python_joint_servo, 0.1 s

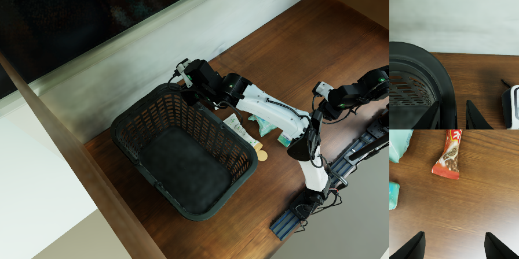R joints 60 91 71 -56 19 48, 212 20 151, 41 7 -91, 18 -98 1, 48. L joints 19 122 129 -49 13 11, 551 414 283, 75 3 -66, 5 -100 1, 23. Camera 121 720 1011, 35 -28 -89, -64 -77 -1
right.servo_j([1.053, 1.583, 1.248, -0.976, 0.336, 0.841])
right.gripper.move(0.048)
left.servo_j([0.337, 2.131, 2.246, -0.854, 0.232, 0.193])
left.gripper.move(0.023)

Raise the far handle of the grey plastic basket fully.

right.servo_j([1.026, 1.512, 1.204, -0.963, 0.352, 0.796])
right.gripper.move(0.049)
left.servo_j([0.337, 2.131, 2.246, -0.854, 0.230, 0.193])
left.gripper.move(0.022)
